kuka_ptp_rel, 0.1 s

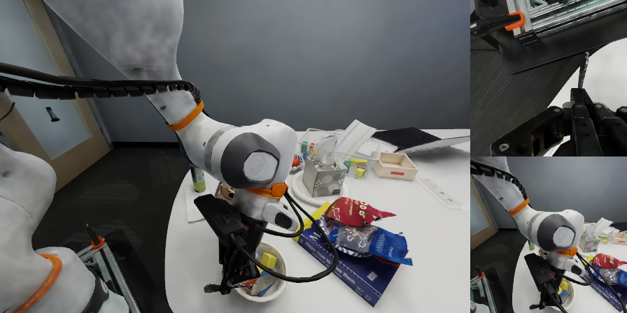R joints -23 0 -1 -153 -19 122 8, 231 -163 128, -55 -6 -83, 24 95 -22, 2. Camera 122 -329 563, 58 62 -52, 71 -70 -5

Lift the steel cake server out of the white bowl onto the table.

PTP_REL {A1 0.06, A2 -1.13, A3 0.02, A4 0.05, A5 0.27, A6 -1.14, A7 -0.39}
GRIP(0.0)
